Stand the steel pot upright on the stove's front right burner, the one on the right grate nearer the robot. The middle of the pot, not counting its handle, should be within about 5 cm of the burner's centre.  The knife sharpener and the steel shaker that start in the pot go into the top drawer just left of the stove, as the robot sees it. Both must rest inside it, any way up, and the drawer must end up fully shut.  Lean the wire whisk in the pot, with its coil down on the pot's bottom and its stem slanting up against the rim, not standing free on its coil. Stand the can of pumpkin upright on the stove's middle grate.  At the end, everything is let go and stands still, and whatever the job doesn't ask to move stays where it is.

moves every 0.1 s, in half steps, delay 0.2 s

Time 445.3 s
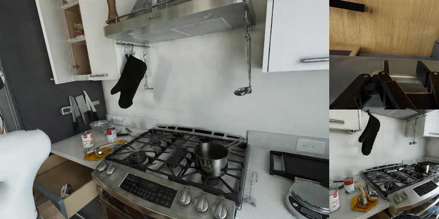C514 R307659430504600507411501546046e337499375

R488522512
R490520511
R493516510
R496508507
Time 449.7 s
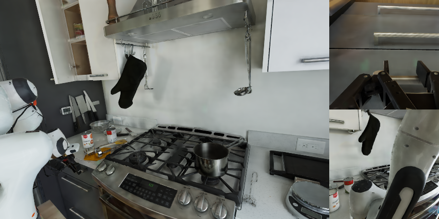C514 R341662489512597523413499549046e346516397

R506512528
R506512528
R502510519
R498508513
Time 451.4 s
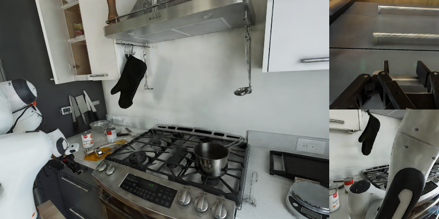C514 R339661489513596524412500548046e345517397

R495508491
R500506496
R503504499
hold
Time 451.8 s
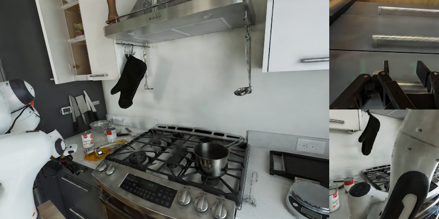C514 R338662487514596524412500548046e344517396

hold
hold
hold
hold
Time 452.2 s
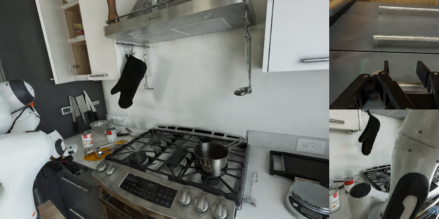C514 R339663488514596524413501549046e344517396

R496476500502496501500
R494454499502492501500
R492410494504484500507
R489370486505480498507
R487338476505474498511
R488320470505472498505
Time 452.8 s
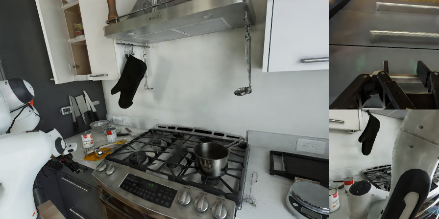C514 R338656490513595528411499545053e345512393

R490318471504468497510
R495322475504468497506
R502340505502466496512
R510356534502464496507
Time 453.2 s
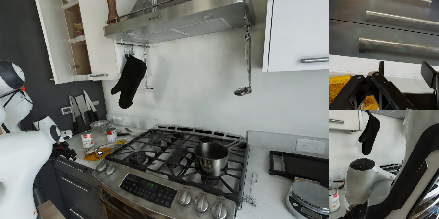C514 R334631492510593537405497533064e348498385

R516396557500466496511
R520428572500470496505
R516454584500474496500
R507474566498480495500
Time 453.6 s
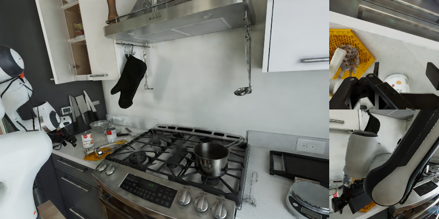C514 R336612499505591541402497519077e355489382

R502482572498480495505
R499488582500480496505
R499490596500478496505
R501494583499484497500
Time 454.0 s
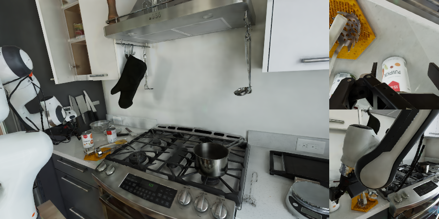C514 R338607509503590544401498511080e359490386

R504494587499484497508
R500494585498484499508
R497492583498482499507
R497494579498484499500
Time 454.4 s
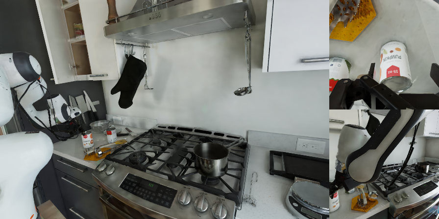C514 R340605520502589546400500504089e362494391

R496496563498486499500
R494498553497488501500
R491500545497488501500
R491498540497490501500
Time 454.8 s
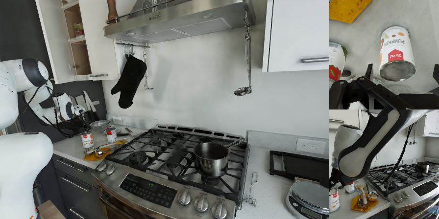C514 R341604529500588547400501499089e364499396

R492498534497490501500
R493498532496490503500
R492500530495490502500
R495498529495492502500
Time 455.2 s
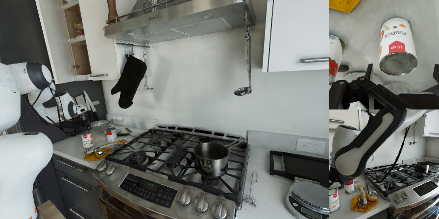C514 R341603533499588548400501497089e364501398

R496498527497492501500
R492500521497492501500
R490502515495492502500
R490502511495494502500
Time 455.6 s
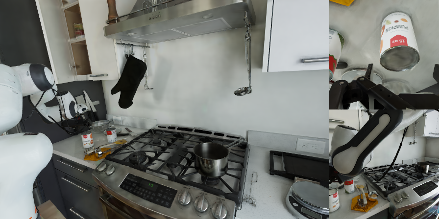C514 R341603536499587548400501496089e365502399

R493502510495494502500
R494500508496494503500
R495500506495494502500
R495500506497494501500
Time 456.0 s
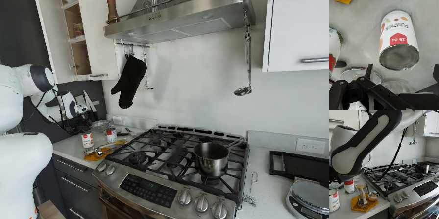C514 R341603536498588548400501495089e365503400

R496500504
R496502503
hold
hold
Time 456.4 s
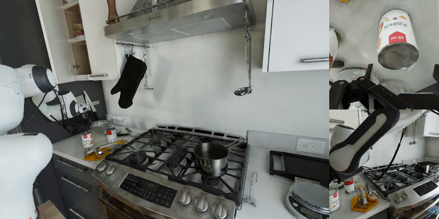C514 R340603537497588547400500493089e366504401

hold
hold
hold
hold
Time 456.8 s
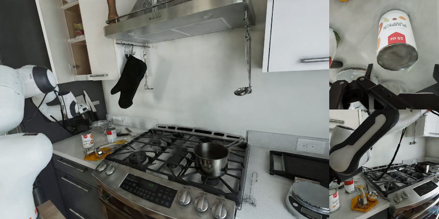C514 R340603537497588547400500492089e366505401

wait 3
R504514497
R506532496
R507552504
R505562512
R502560519
R499550524
R497532525
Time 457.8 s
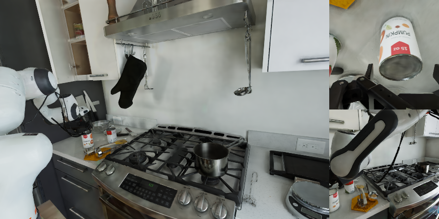C514 R341611537498589545400501493089e365507403

R494524526
R495518524
R493518523
R494520521
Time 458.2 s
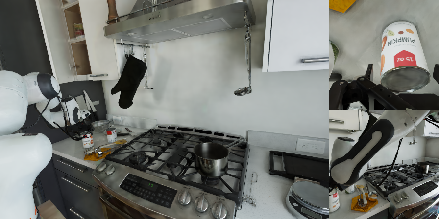C514 R342615538498589545400501493089e365512405

R494520521
R494520521
R495518520
R494512517
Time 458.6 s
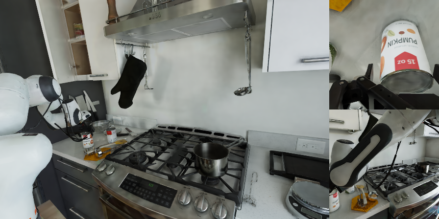C514 R341618540498589545400501493089e365515406

R496508513
R495504511
R496502509
R496500509
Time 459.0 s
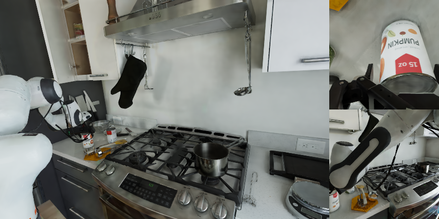C514 R341619541498589546400501493089e365516407

R496502509
R496502507
R497502505
hold
hold
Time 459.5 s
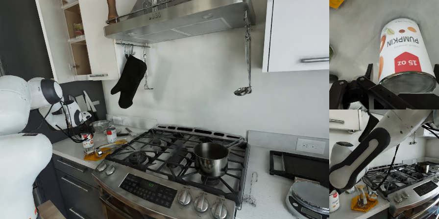C514 R341619542497588547400500492089e365517407

hold
hold
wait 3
R501500498497500501460
R501500498497500501460
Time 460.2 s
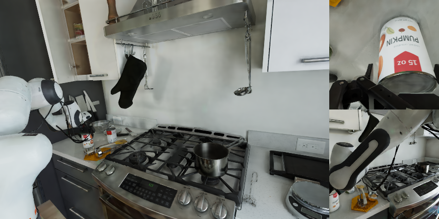C514 R341619542497588547400500492089e365517408

R501500498498500499460
R501500498498500499460
R502500496498502499460
R502500496498502499460
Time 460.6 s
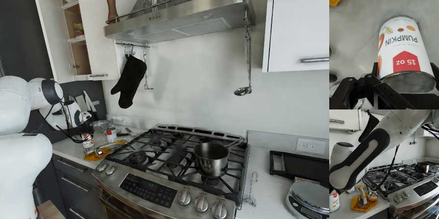C514 R340619542496588547400500492075e365517408

R502500496498502499460
hold
hold
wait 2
R501480498
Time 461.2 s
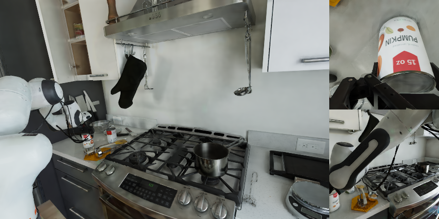C514 R340619542496588547400500492075e365517408

R501458498
R504416488
R505374480
R511346452
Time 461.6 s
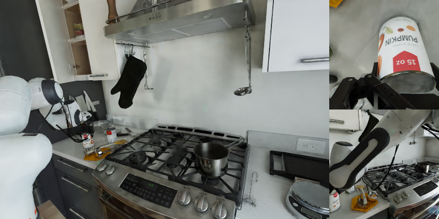C514 R341618542497589545400500493075e366515407

R518338418
R518378418
R525396392
R530406376
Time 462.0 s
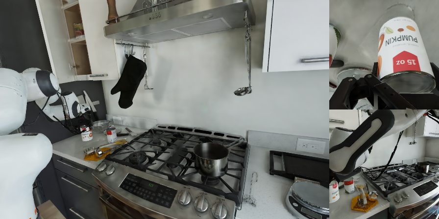C514 R342600539497589546400500493075e367504401

R530414376
R527414382
R517432412506498501490
R510450440508498502490
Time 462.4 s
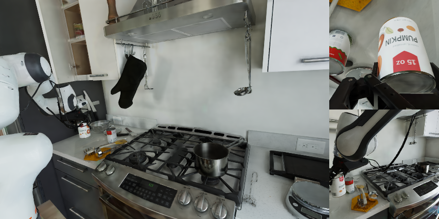C514 R346590524498590543400501493075e369490390

R503466466508500502490
R502476483511500501490
R499478493511500501490
R497476496511500501490
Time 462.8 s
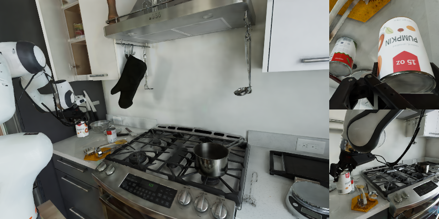C514 R347587518497590542400500493075e371485385

R496474496508500502490
R497476496
R499484497
R501492498
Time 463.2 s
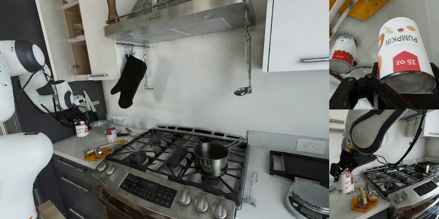C514 R347585518497589546400500493075e371483384

hold
R501506503
R500506504
R499504506
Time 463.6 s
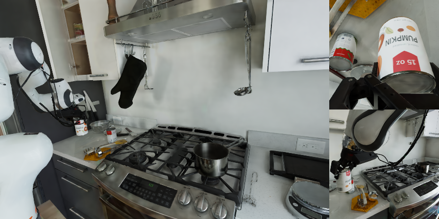C514 R347584517497588547400500493075e372482382

R499504506
R499504506
R499504506
R499504506
R499504506
R510504507e502504505
R545506509500504500490e513502506
R596508509499512502490e530498506
R657514507499518502490e551492505
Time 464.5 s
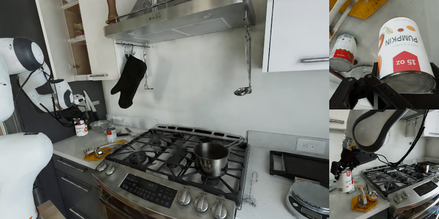C514 R349585518497588547400500494075e374482383

R716518496498526504490e571488502
R758522474498530504490e586482493
R787522448497532505490e597476481
R700510447497520505490e572476476
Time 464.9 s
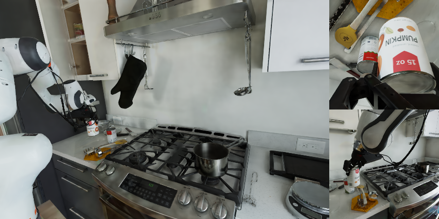C514 R376588520504588547400500508075e380482384

R703506424499522506490e574470463
R712502402501526507490e576468451
R750506369502534505490e584464439
R692500387500524504490e563468444
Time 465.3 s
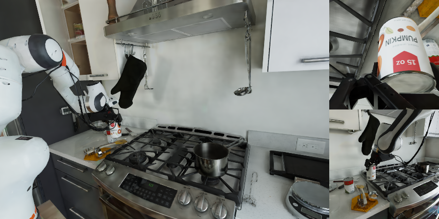C514 R414592513511589545403499524075e392481384

R698500366499526502490e561468436
R686500349501528503490e554468431
R697502323501532503490e554468422
R701502301502534501490e550468418
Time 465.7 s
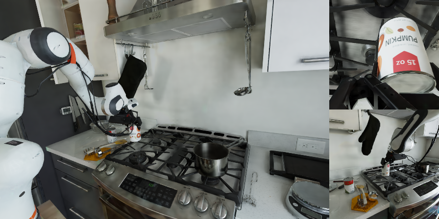C514 R455595493520589542410499544075e404478377

R633496349500522500490e529472432
R608494355500520500490e519474436
R582492366500518500490e511476438
R575492367503518499490e507476441
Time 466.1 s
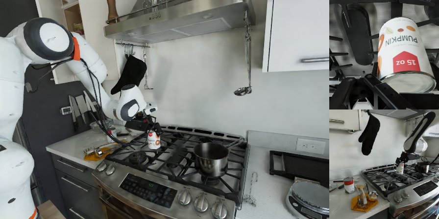C514 R482597471526589538418500557075e411476371

R566492376501516498490e502478445
R543490405501510498490e497482456
R511488445e492484467
R490486475
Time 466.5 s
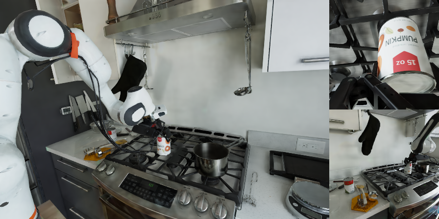C514 R495598454531588535425500566075e414475366

R480484490
R481484493
R487486491
R490486488
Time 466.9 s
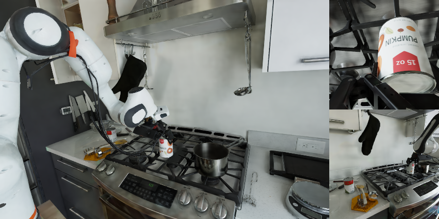C514 R495598452531588535425500566075e414474364

R493488488
R494490490
R496494494
R496498498
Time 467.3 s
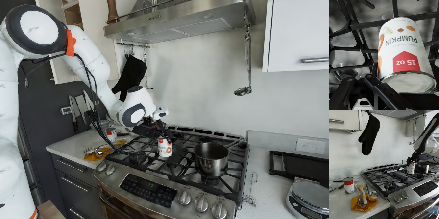C514 R494596451531588536425500566075e413473363

hold
R501504503
R501504503
R503504504
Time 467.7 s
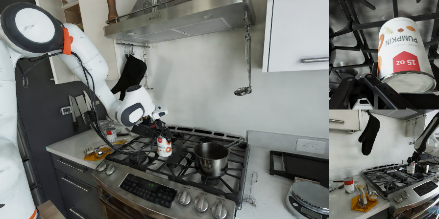C514 R493596450531588536424500565075e413473362

R503504504
R503504504
R503504504
R503504504
R503504504
R503520504
R503536504
R503546504
R504548504
R508542506
R510534507
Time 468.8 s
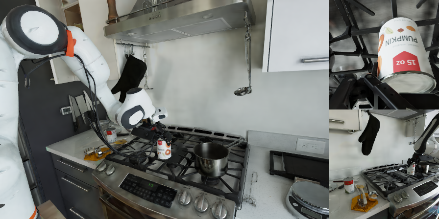C514 R493601450530589535424500565075e414474364

R510526507
R511516510
R511512510
R511512510
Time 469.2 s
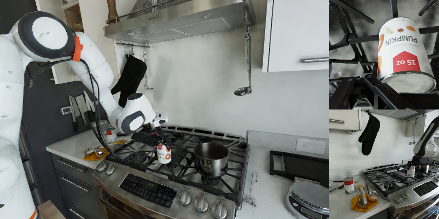C514 R493606449530589534424500565075e417476366

R509514509
R509514509
R509510509
R510506507
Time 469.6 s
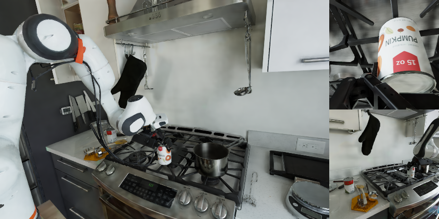C514 R493608449530589535424500565075e418477367

R508506506
R506506505
R506506505
R506506505
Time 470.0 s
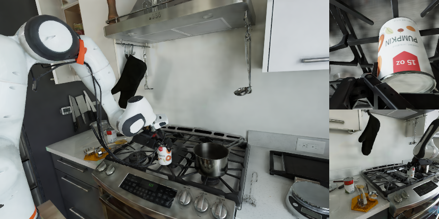C514 R493608450530589535424500565075e418477367

R504506504
R504506502
R502506501
R500506500
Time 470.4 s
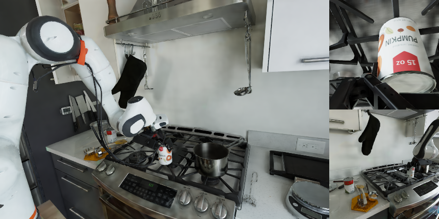C514 R494608451531588536424500565075e419478368

R498506499
R499506497
R499506497
R499506497
R499506497
R499506497
R499506497
R499506497499500502515
R499506497499500502515
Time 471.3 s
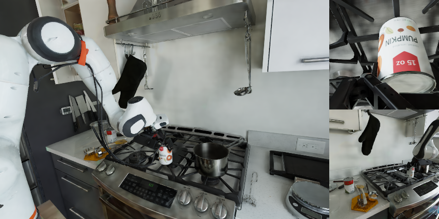C514 R494608451531588536424500565075e419478368

R499506497499500502515
R498502499499500502509
R498494504
R497486505
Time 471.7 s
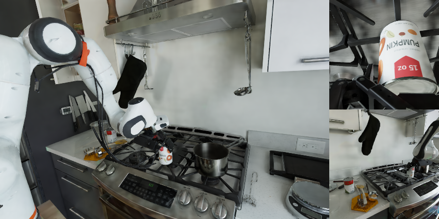C514 R494610450530589535424500565089e420478368

R498486504
R498488499
R497492496
R496492496
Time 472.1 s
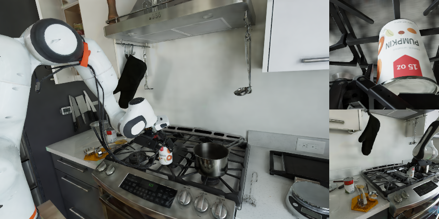C514 R494609451530588536424500565089e420479368

R496494496
R488480488
R483466480
R474444471
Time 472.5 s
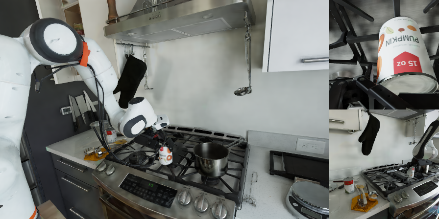C514 R495608451531588536424500565089e419478367

R468426462
R461408456
R459396453
R460402455
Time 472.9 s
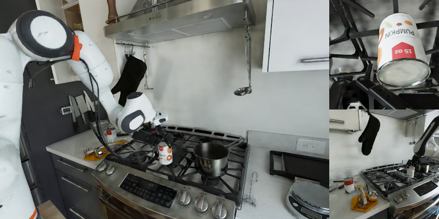C514 R493600449531588536424500565089e414474362

R465412458
R472446466
R481474475
R488498483
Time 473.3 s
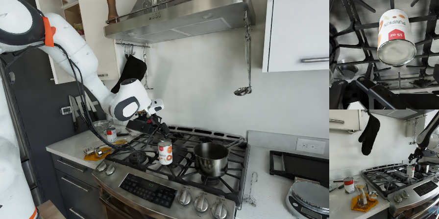C514 R489585445531588537423500564089e404469354

R493510488
R495512491
R499510493
R500506496
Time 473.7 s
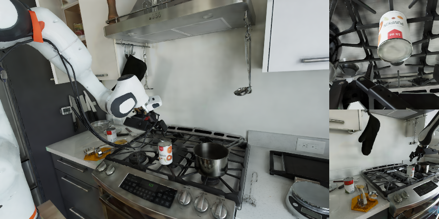C514 R487584443530588536423500564089e401467351

hold
hold
hold
hold
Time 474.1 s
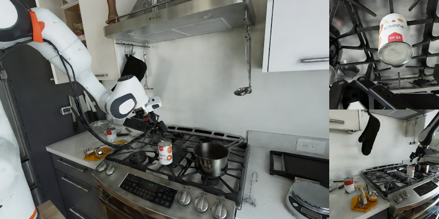C514 R487585443530588536424500565089e401467351

hold
R509500500e505502503
R530500502498500499500e517504511
R562502502495500502500e534510521
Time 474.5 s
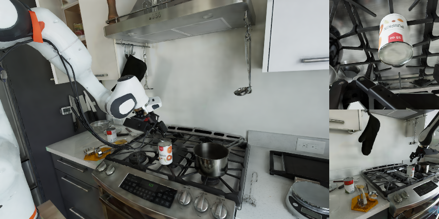C514 R487585443530588536424499566089e402468351

R601502503494498504500e557518533
R641506503493496505500e582528545
R680512498492494507500e608540551
R707520488494492508500e630554553
